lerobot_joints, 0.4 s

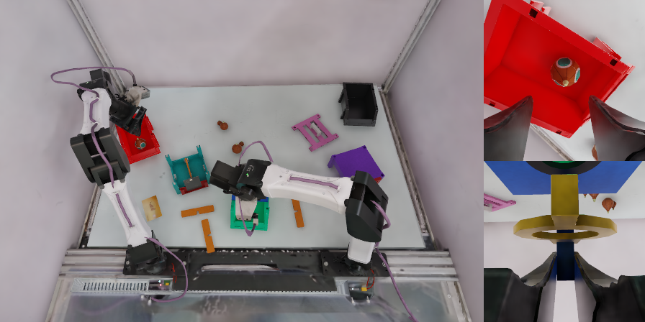R joints 68 104 86 -61 31 -112, 255 11 176, 55 -4 -83, 6 100 -1, 16. L joints 19 131 121 -67 17 52, 458 440 110, 31 -21 -93, -57 -82 0, 56. Camera -174 13 968, 50 3 -87, 1 -100 -3
{"right_j1.pos": 68.2, "right_j2.pos": 103.8, "right_j3.pos": 86.0, "right_j4.pos": -60.9, "right_j5.pos": 31.2, "right_j6.pos": -111.6, "right_grip.pos": 19, "left_j1.pos": 19.4, "left_j2.pos": 130.6, "left_j3.pos": 120.7, "left_j4.pos": -67.2, "left_j5.pos": 16.9, "left_j6.pos": 51.9, "left_grip.pos": 67}

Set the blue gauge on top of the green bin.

{"right_j1.pos": 68.3, "right_j2.pos": 103.8, "right_j3.pos": 84.4, "right_j4.pos": -59.0, "right_j5.pos": 31.7, "right_j6.pos": -111.6, "right_grip.pos": 0, "left_j1.pos": 19.4, "left_j2.pos": 130.6, "left_j3.pos": 120.7, "left_j4.pos": -67.2, "left_j5.pos": 16.9, "left_j6.pos": 51.9, "left_grip.pos": 67}
